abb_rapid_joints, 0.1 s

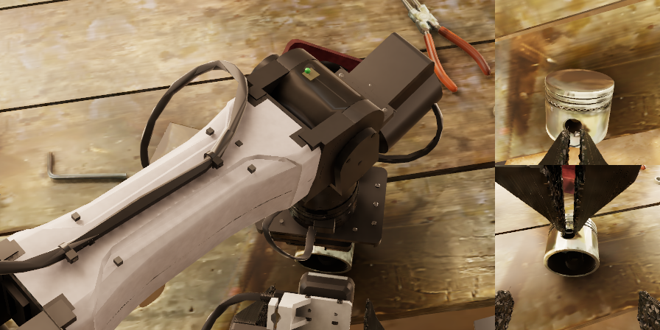R joints 81 119 71 -62 59 112, 189 -35 63, 82 -31 -47, -35 -94 2, 85. L joints -56 126 109 -68 -3 -37, 256 -54 76, 7 -3 -100, -33 -95 0, 10. Camera -2 6 761, 44 0 -90, -17 -98 -8
T_ROB_R: MoveAbsJ [81.4,118.9,71.3,-62.2,59.4,111.9], vmax, fine, tool0;
T_ROB_R: g_MoveTo 85.4;
T_ROB_L: MoveAbsJ [-56.0,126.4,108.6,-68.2,-2.6,-37.3], vmax, fine, tool0;
T_ROB_L: g_MoveTo 9.7;

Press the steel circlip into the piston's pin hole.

T_ROB_R: g_MoveTo 86.4;
T_ROB_L: MoveAbsJ [-53.4,123.5,103.8,-63.7,3.0,-34.3], vmax, fine, tool0;
T_ROB_L: g_MoveTo 3.6;
